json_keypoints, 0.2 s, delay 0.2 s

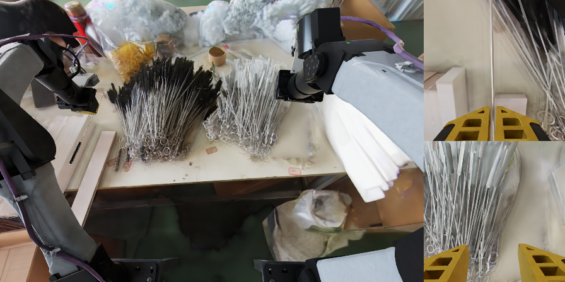R 434 -216 188, 57 -9 -82, -14 -99 1, 39. L 460 395 91, 13 -1 -99, -3 -100 1, 1. Camera 62 -23 570, 50 4 -87, 1 -100 -4
{"right": {"points": [365.5, -205.4, 285.6, 438.4, -186.6, 187.6, 430.0, -245.1, 187.9]}, "left": {"points": [443.6, 396.2, 210.3, 459.5, 384.3, 91.5, 460.1, 405.2, 91.3]}}

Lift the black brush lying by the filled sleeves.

{"right": {"points": [365.5, -205.4, 285.8, 438.6, -186.3, 187.8, 430.1, -245.4, 188.2]}, "left": {"points": [435.4, 395.3, 226.7, 454.7, 385.2, 108.3, 455.2, 405.1, 108.3]}}
